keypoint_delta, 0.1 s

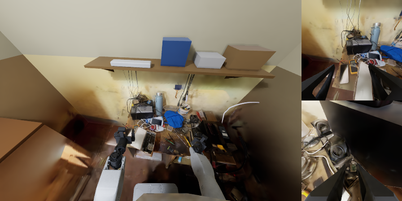R 476 846 311, 62 55 56, 67 -1 -74, 31. L -177 605 298, 2 34 94, 100 0 -2, 89. Base. Camera 895, 0 70 72, 100 0 0

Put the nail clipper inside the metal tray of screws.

R475477484489500508498501504 L500500500 B500500500
